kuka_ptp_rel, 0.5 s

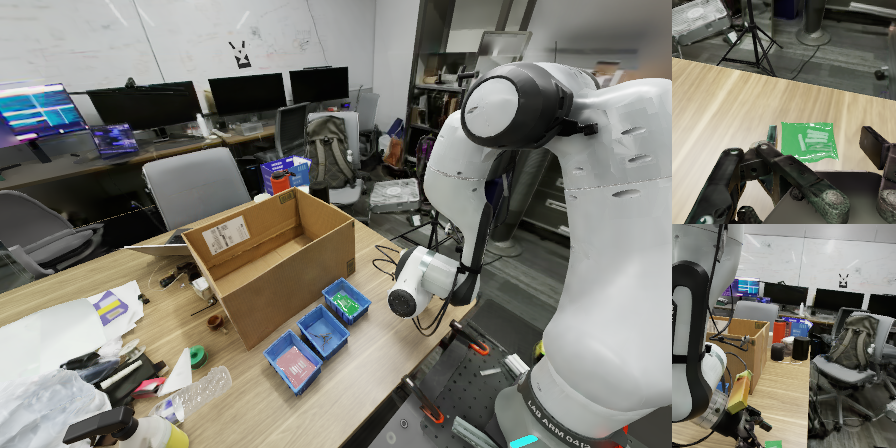R joints -20 33 12 -147 -113 119 -3, 376 -195 41, 22 -79 -57, -97 -26 -1, 74. Camera 99 395 738, 65 -47 -59, -62 -79 -5

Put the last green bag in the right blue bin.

PTP_REL {A1 0.66, A2 1.43, A3 -0.59, A4 0.81, A5 -0.38, A6 -0.15, A7 0.78}
